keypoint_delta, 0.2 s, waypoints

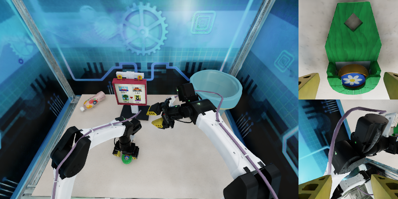R 2 505 374, -87 48 14, 42 85 -32, 46. L -137 784 320, -4 98 -20, 99 1 -16, 78. Camera 807, -1 72 69, 100 1 0

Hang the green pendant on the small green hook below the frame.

R500500500498496502502504499 L501505500506501506497501507
